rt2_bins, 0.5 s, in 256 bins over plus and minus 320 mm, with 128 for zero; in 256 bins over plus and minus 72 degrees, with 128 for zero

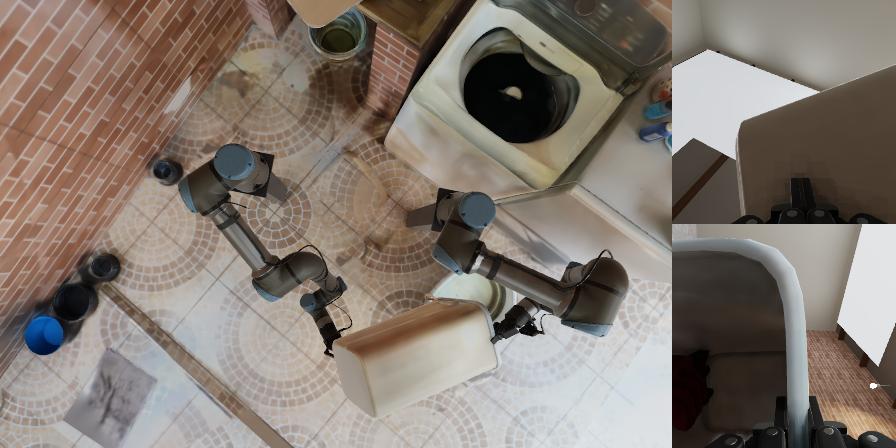R -451 -656 642, -73 65 22, 11 -20 97, 14. L -696 -114 475, -60 -59 54, 62 -77 -14, 0. Camera -168 33 2199, 3 0 -100, 19 -98 0

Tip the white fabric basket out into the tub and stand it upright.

0 128 114 114 143 135 125 255 132 121 151 115 137 133 254
